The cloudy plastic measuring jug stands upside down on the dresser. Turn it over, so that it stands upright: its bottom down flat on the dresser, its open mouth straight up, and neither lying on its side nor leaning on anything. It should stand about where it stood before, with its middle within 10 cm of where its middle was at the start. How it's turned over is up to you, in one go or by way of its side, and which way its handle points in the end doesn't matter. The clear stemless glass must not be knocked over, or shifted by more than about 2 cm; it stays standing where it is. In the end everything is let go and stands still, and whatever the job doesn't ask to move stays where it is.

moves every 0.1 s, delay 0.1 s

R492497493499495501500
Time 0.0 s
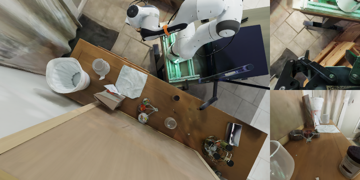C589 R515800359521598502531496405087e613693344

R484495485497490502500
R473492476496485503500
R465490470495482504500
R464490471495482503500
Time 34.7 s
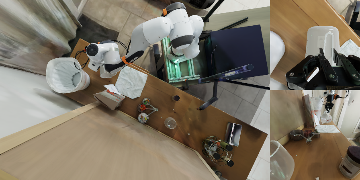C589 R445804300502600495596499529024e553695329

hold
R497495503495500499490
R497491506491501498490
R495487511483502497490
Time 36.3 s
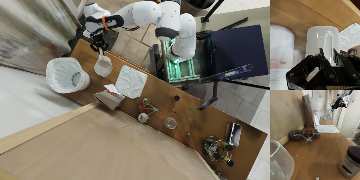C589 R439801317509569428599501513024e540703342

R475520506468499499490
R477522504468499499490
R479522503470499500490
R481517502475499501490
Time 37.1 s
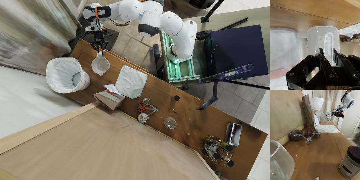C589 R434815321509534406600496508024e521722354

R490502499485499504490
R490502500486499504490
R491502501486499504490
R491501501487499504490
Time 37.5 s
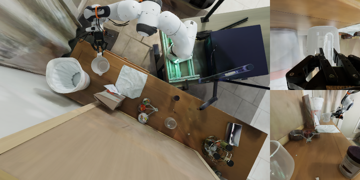C589 R433817320509527404600495508024e519726356

R491498501488499505490
R491495501490499505490
R491493500491499505490
R491492500492499505490
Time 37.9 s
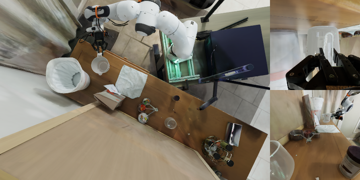C589 R433819321509524403600495508024e517729357

R492492500492499505490
R493495501493499504490
R495498502495499503490
R497500501497499502490
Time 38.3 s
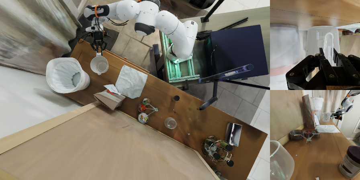C589 R432817320509518402600499509024e517731358

hold
hold
R500498498
R501498499
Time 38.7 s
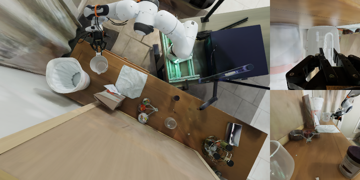C589 R431817321509516402600500509024e516734360

hold
R502500500
R502500500
R502500500
R502500500
R502500500
R502504500
R502508500
R502513500
R502517501500500499490
R502519501
R501519501
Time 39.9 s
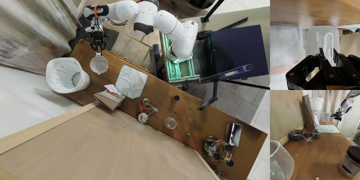C589 R431818320509516402600500509024e515734360

R500515502500500500520
R498511502500500501520
R497508502500500502520
R497506502500500502511
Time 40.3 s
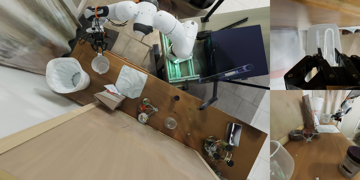C589 R432821320510515402600498509037e515736360

R497506502
R497506502
R497506502
R497506502
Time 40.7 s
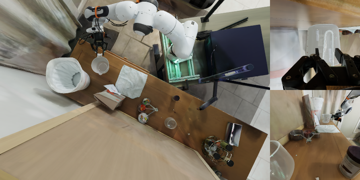C589 R432821320510515402600499510044e515736360

R497505502
R498503501
hold
hold
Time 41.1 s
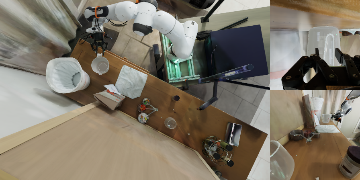C589 R431823321509515402600500509044e514738360

R499496509500500500540
R499494519500500500540
R499489531500500500540
R500486536500499499530
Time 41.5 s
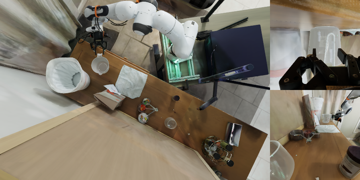C589 R430822323508515402600501509061e514738362

R502485535500498498521
R503490524500498497512
R502486526501498497500
R502481531501498496500
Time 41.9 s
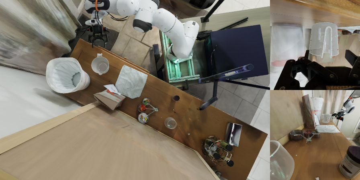C589 R429818334507515401600503508087e515739366

R502483525501497496500
R503489517501498496500
R504496507501498496500
R505501500501498496500
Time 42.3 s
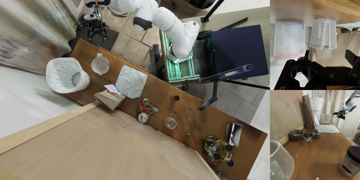C589 R428813341507515401600504507087e516740369

R505502497501497496500
R505501498501497496500
R503501498501498497500
hold
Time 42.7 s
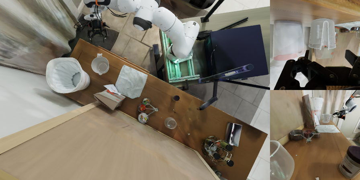C589 R429813340509515401600501509087e516740369

hold
hold
hold
hold
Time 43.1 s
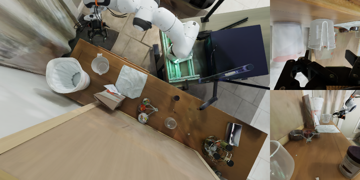C589 R429813340510515402600500510087e516740369

hold
hold
hold
hold
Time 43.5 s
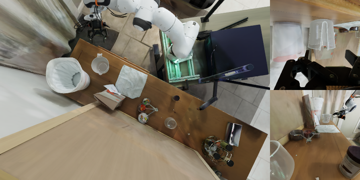C589 R429813341510516402600500510087e516740369

hold
hold
hold
hold
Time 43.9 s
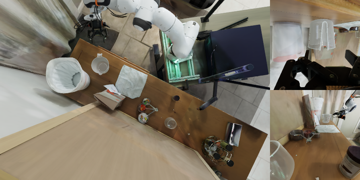C589 R429813340510516402600500510087e516740369

hold
hold
hold
hold
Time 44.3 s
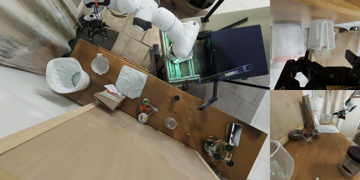C589 R429813340510516402600500510087e516740369

done
